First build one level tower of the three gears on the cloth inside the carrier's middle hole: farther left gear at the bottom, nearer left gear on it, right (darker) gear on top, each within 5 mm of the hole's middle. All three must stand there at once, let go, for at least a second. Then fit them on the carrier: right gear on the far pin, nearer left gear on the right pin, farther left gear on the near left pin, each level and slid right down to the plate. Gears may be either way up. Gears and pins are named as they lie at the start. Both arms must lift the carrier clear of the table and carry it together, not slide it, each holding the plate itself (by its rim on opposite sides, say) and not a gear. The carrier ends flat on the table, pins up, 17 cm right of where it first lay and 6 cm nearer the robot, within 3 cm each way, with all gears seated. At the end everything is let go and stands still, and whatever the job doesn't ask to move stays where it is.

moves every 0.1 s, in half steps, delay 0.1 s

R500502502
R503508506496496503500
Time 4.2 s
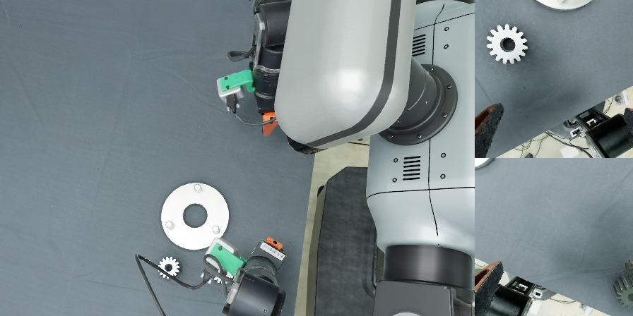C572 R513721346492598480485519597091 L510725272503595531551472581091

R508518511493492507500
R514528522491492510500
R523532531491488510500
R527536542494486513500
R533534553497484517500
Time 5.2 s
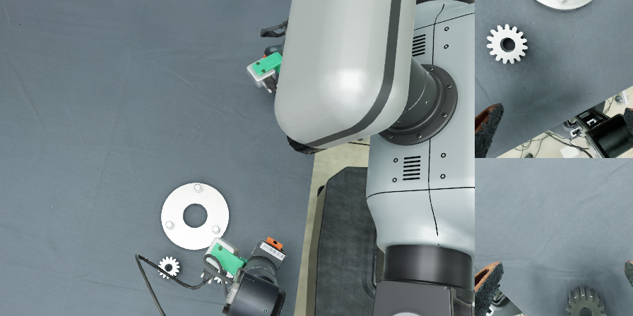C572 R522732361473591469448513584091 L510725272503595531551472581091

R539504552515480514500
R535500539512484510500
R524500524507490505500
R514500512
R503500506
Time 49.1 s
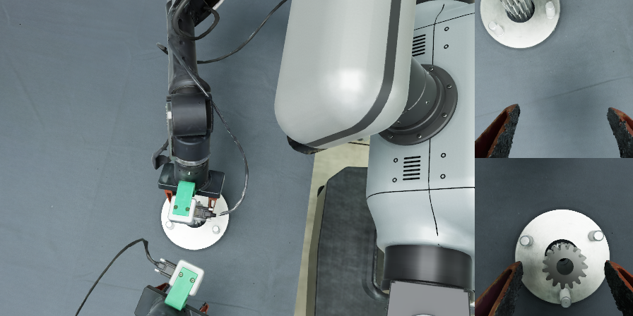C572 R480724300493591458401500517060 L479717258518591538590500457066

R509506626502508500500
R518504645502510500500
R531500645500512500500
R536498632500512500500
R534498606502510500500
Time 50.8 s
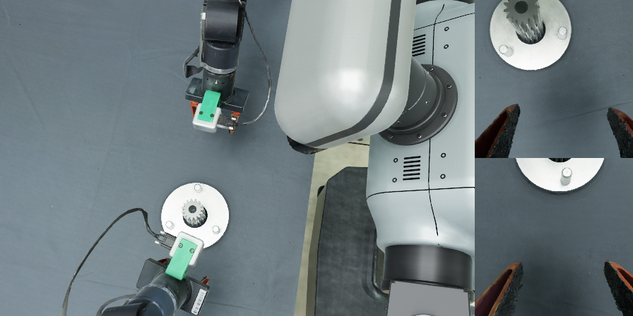C572 R489723340489591459403500526060 L479717270518591538591499459066

L499506579
L501506579
L502506575
L501506567
L500506559
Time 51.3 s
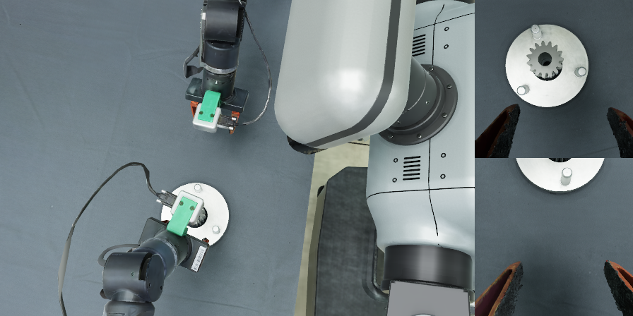C572 R489723340489591459403500526060 L478718285518590539591499459066

L500506551
L502504534
L502510526
L499514520
L501516518
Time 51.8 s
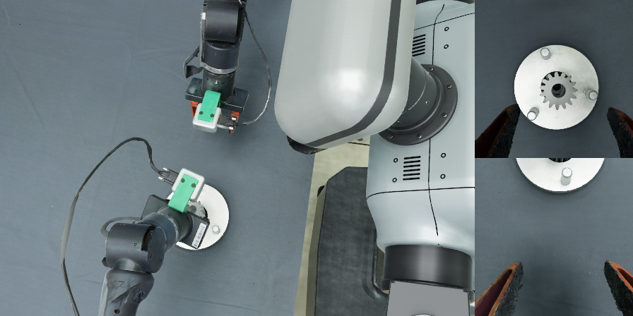C572 R489723340489591459403500526060 L478720295519590539591499458066

L500514514
L500512512
L500510512
L500510512
L500510512
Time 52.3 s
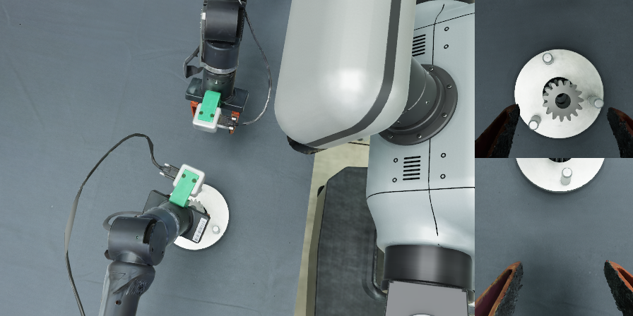C572 R489723340489591459403500526060 L478722297519590539591499458066

L500510510
L501506508
L501504506
L499504504
L499504504
L498502502
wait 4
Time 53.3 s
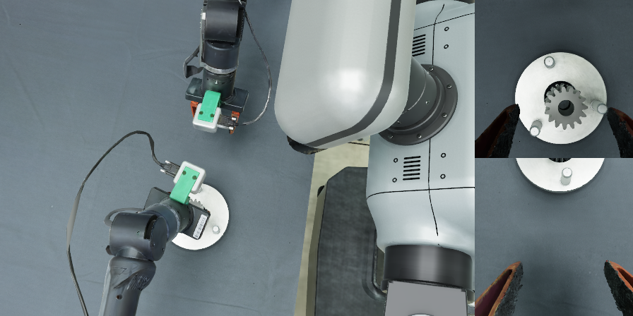C572 R489723340489591459403500526060 L478723299519590539591499458066

hold
L504516501
L506526501
L510526500
L508522501
L504520501
L504516501
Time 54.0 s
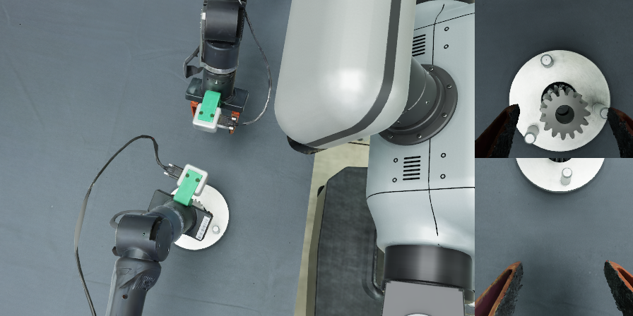C572 R489723340489591459403500526060 L479728299518591538591499458066

L502512502
L500510502
L500510502
L502510502
L502508502
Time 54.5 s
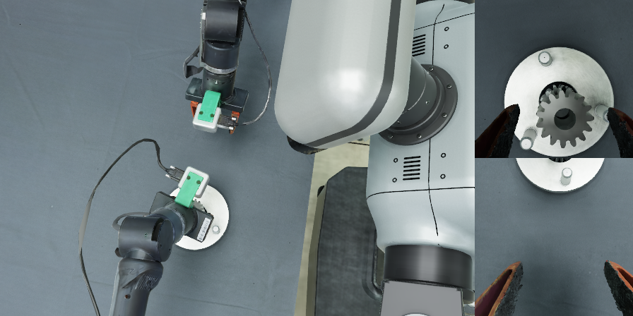C572 R489723340489591459403500526060 L479732299519591538591499458066

L502506502
L500504502
L500502502500500502464
L500500502500500502464
L502498502502500500478
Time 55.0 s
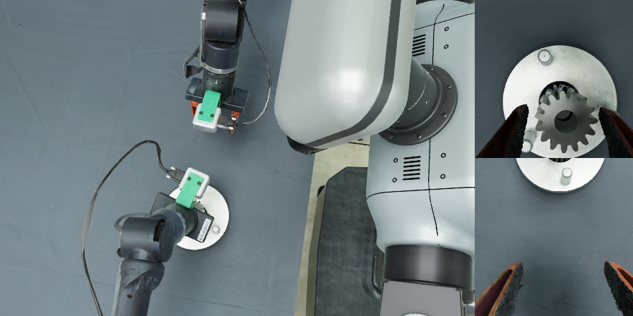C572 R489723340489591459403500526060 L479733299518591538591500458047

L502498502502500500489
L502498502500500500489
L502498502500500500489
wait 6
L500488498
L497478496
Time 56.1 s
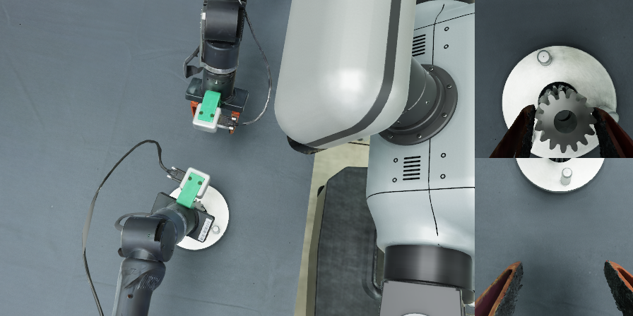C572 R489723340489591459403500526060 L479733299518591538591500458042

L485474494
L470476491
L455486483
L445494477
L443498475
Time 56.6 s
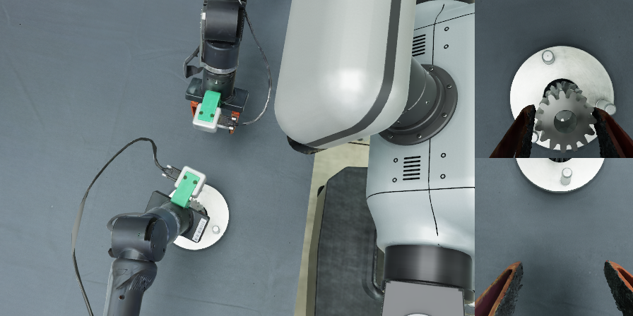C572 R489723340489591459403500526060 L477729298519591538590499456042

L447498476500498502490
L463496484
L474506490
L481514493500498500490
L487512494
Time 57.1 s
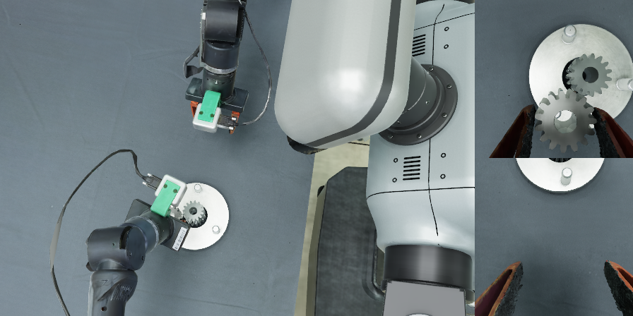C572 R489723340489591459403500526060 L469730294518591537590500456042

L493512497
L496514499
L496514501
L494512501
L494510501
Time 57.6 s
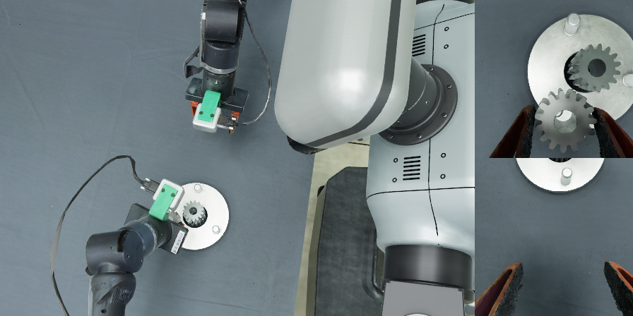C572 R489723340489591459403500526060 L468733293519591537590499457042

L494510501
L494512501
L494510501
L496504501
L496500501
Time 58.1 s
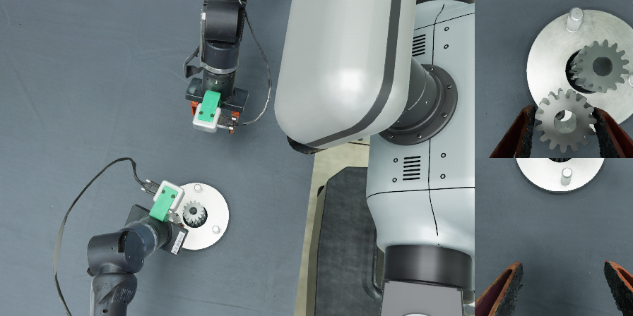C572 R489723340489591459403500526060 L468736293519591537590499457042

L494498501
L494500501
L494500501
L496498501
L496498501
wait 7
L500504498
L498508498
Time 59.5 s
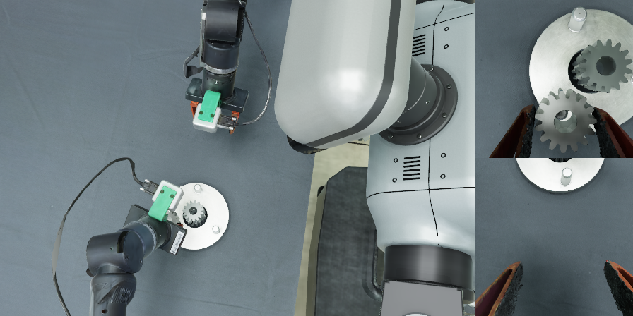C572 R489723340489591459403500526060 L467736294519591538590499457042

L500508498
L502506498
L506506499
L504504499
L506504499
L504504499
L504504499
